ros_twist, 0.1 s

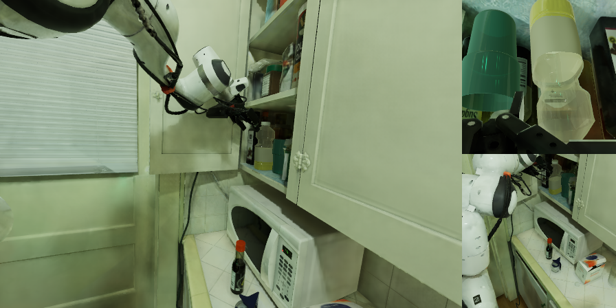R 738 137 536, 70 -14 -70, 22 98 2, 88. Camera 134 -337 525, 71 69 -12, 70 -71 7

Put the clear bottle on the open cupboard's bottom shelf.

twist: {linear: {x: -0.055, y: 0.000, z: 0.012}, angular: {x: 0.03, y: 0.01, z: -0.01}}
gripper: {position: 0.088}
